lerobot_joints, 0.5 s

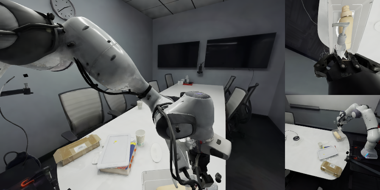R joints -35 42 -15 -94 13 143 -2, 482 -532 226, 7 -10 -99, 82 57 0, 36. Camera 99 -537 662, 81 52 -28, 54 -84 -2
{"j1.pos": -34.7, "j2.pos": 42.1, "j3.pos": -14.8, "j4.pos": -94.3, "j5.pos": 13.5, "j6.pos": 143.1, "j7.pos": -1.6, "grip.pos": 41}

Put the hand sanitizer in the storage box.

{"j1.pos": -34.9, "j2.pos": 43.2, "j3.pos": -14.8, "j4.pos": -93.6, "j5.pos": 13.6, "j6.pos": 144.9, "j7.pos": -1.3, "grip.pos": 0}
